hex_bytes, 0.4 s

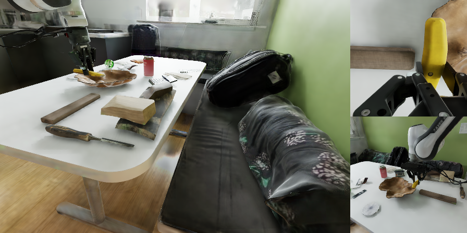R -362 195 738, 10 100 0, 20 -2 98, 33. Camera 302, 3 47 88, 100 -6 0

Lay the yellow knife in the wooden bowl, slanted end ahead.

803A387FF78D7FE457FFE
